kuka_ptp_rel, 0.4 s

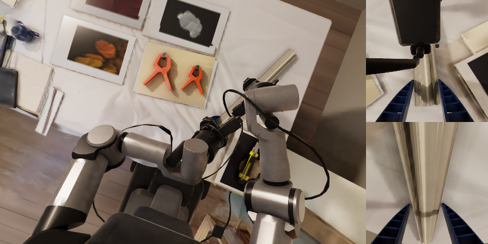R joints -68 -19 29 -49 153 -82 -37, 572 -167 15, 28 -13 -95, 42 91 0, 57. L joints -53 20 -59 -105 -161 -82 -141, 401 -87 28, 52 -30 -80, -49 -87 0, 44. Camera 360 63 762, -1 -1 -100, 35 -94 0

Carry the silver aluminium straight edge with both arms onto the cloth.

R: PTP_REL {A1 0.11, A2 -0.13, A3 0.13, A4 -0.28, A5 -0.10, A6 -0.08, A7 0.14}
R: GRIP(36.3)
L: PTP_REL {A1 -0.02, A2 -0.04, A3 0.04, A4 0.11, A5 -0.10, A6 0.03, A7 -0.10}
L: GRIP(2.6)
